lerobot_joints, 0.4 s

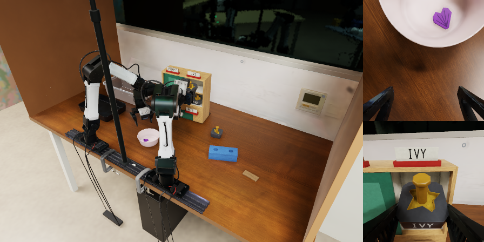R joints 30 96 40 57 23 0, 437 -78 246, 99 11 3, 11 -99 -2, 60. L joints -17 103 64 -53 14 102, 268 118 55, -13 -23 -97, -87 50 0, 81. Camera -598 -742 901, 67 47 -57, 57 -82 -1
{"right_j1.pos": 29.6, "right_j2.pos": 95.7, "right_j3.pos": 40.4, "right_j4.pos": 56.7, "right_j5.pos": 23.3, "right_j6.pos": 0.5, "right_grip.pos": 65, "left_j1.pos": -17.2, "left_j2.pos": 103.0, "left_j3.pos": 63.5, "left_j4.pos": -53.1, "left_j5.pos": 13.9, "left_j6.pos": 102.0, "left_grip.pos": 88}

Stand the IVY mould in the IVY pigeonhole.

{"right_j1.pos": 27.8, "right_j2.pos": 103.3, "right_j3.pos": 47.0, "right_j4.pos": 54.5, "right_j5.pos": 21.6, "right_j6.pos": 0.7, "right_grip.pos": 21, "left_j1.pos": -17.2, "left_j2.pos": 103.0, "left_j3.pos": 63.5, "left_j4.pos": -53.1, "left_j5.pos": 13.9, "left_j6.pos": 102.0, "left_grip.pos": 88}
